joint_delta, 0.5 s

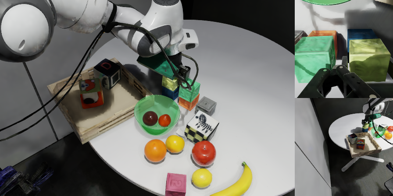R joints 9 57 -15 -75 20 142 -11, 790 -29 86, 21 0 -98, 2 100 0, 63. Camera 162 -402 746, 54 42 -73, 62 -79 0

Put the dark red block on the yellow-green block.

R503355494366488488437501
